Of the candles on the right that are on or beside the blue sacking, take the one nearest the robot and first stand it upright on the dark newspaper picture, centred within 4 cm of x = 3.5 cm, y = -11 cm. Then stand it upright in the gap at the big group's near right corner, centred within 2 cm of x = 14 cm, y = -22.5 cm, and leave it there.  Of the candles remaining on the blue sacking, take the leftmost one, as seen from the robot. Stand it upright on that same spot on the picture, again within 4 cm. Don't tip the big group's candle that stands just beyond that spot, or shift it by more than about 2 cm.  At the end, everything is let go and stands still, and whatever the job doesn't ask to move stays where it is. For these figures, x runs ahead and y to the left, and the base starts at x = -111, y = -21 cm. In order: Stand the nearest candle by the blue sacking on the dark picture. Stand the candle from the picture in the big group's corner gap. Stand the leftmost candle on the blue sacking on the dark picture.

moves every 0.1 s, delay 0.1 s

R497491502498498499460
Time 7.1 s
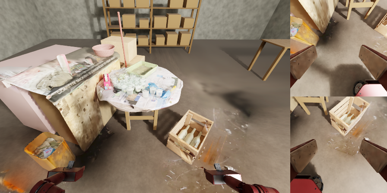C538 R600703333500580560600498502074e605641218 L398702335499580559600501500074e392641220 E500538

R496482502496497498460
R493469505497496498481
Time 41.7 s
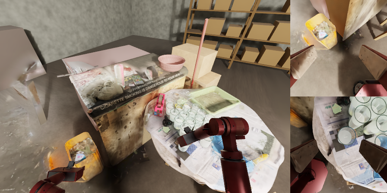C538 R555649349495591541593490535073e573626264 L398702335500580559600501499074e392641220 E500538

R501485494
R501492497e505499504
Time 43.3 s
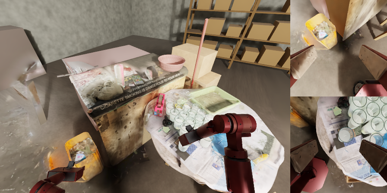C538 R555643346495591541593490535073e573625266 L398702335500580559600501499074e392641220 E500538

done
